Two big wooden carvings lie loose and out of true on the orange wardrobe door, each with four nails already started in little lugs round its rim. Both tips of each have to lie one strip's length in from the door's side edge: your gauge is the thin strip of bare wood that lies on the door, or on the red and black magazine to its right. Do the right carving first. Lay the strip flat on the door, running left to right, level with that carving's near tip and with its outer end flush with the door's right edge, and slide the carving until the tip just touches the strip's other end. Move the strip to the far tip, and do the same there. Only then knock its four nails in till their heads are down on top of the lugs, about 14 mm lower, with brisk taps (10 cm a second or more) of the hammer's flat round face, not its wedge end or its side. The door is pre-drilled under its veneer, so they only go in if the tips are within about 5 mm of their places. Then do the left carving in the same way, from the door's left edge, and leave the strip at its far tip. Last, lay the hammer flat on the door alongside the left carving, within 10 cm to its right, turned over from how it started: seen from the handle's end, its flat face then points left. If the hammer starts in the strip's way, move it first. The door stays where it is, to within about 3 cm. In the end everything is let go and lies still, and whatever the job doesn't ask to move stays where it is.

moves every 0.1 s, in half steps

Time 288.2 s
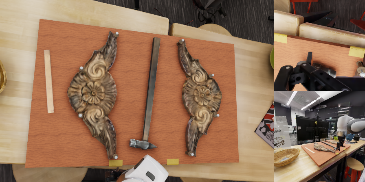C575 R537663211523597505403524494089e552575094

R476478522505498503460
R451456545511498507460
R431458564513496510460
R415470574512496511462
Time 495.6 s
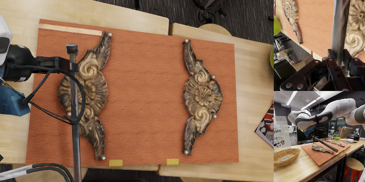C575 R490637282575565514434575508022e515584183

R489498470493508503490
R491498473493508503490
R493498475493508503490
R494498477493508503490
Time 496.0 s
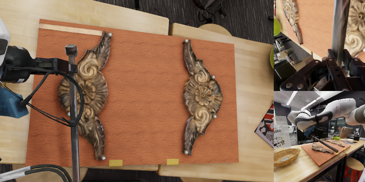C575 R490637281575565513434575508022e515584182

R492498478493506503490
R493498482494506502490
R494500489
R497502497
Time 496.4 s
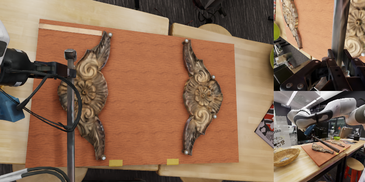C575 R489636278574566510433574508022e514584182

R498504504
R499504506
R499504506
R500502503
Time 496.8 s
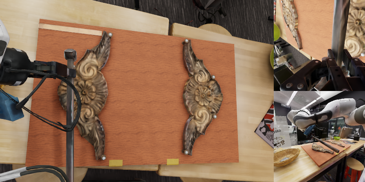C575 R489637279574566509433574508022e514584183

hold
hold
hold
hold
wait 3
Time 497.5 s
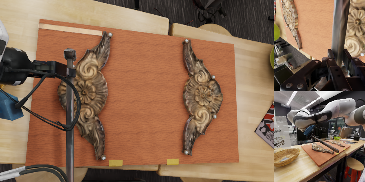C575 R489637279575566509433574508022e513585183

R502518496492498506490
R501536494483498511490
R500564497482498507490
R501586504482500499490
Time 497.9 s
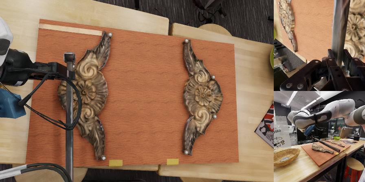C575 R489640277573568506431573503022e514585183

R500602510485500494490
R496612511485500491490
R496560511494500499490
R498504510503500507490
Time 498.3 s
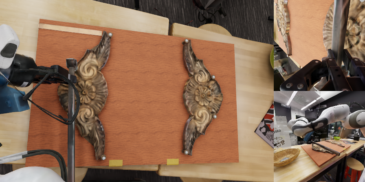C575 R489653277576564500436576497022e510590187

R501448507511500514490
R503416503515500519490
R503460503509500511490
R503516503501500504490
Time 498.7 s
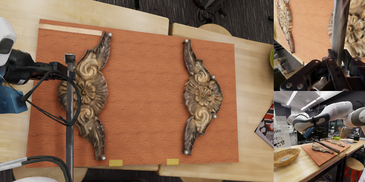C575 R489645278574568503432574501022e512588186

R501574504492500496490
R499608506488500492490
R501550507498500494490
R502476509510500500490
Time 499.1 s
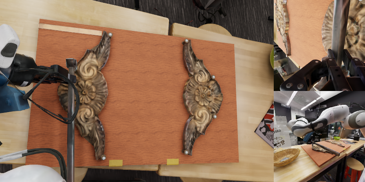C575 R489654278576565500436576497022e510591187

R502404509523500507490
R505364506531498506490
R508388501525498503490
R510428497518500501490
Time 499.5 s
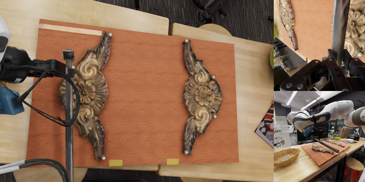C575 R488639279573568507432573504022e512587184

R510472497510500497490
R513496500508502494490
R513504500508502494490
R511502501508500494490
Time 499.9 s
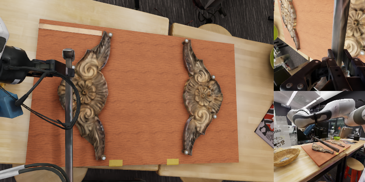C575 R488637279573568508432573506022e513585183

R508500501506500495490
R503498500
hold
hold
